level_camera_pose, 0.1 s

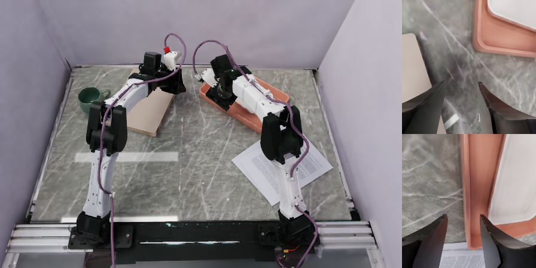R 121 858 674, -8 90 42, 59 -30 75, 45. L -69 873 765, 61 56 56, 78 -30 -55, 44. Camera 966, 2 85 52, 100 -2 0
R530714418492590542559470575045 L483718441561556556578470445044

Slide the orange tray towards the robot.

R531714419493590543559469575044 L487715444564552556576469442043
